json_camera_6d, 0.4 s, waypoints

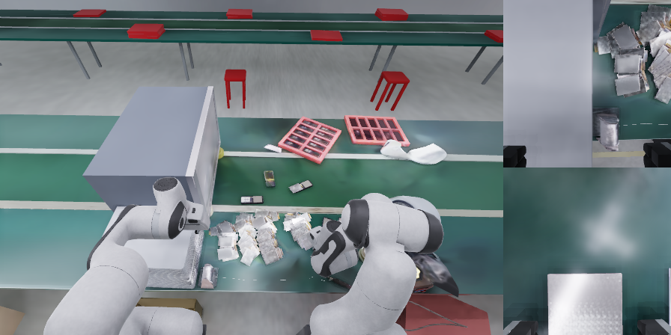R 329 425 1120, 0 68 73, -46 -65 61, 63. L -255 244 897, 0 70 72, 100 1 -2, 78. Camera 1131, 1 -67 -74
{"right": {"position": [0.329, 0.425, 1.120], "rotation": [-0.890, 0.336, -0.309, -0.456, -0.651, 0.607], "gripper": 0.063}, "left": {"position": [-0.255, 0.244, 0.897], "rotation": [0.019, -0.718, 0.696, 1.000, 0.012, -0.016], "gripper": 0.078}}

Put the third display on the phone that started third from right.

{"right": {"position": [0.330, 0.425, 1.122], "rotation": [-0.882, 0.346, -0.319, -0.471, -0.647, 0.600], "gripper": 0.063}, "left": {"position": [-0.255, 0.244, 0.897], "rotation": [0.019, -0.718, 0.696, 1.000, 0.012, -0.016], "gripper": 0.078}}
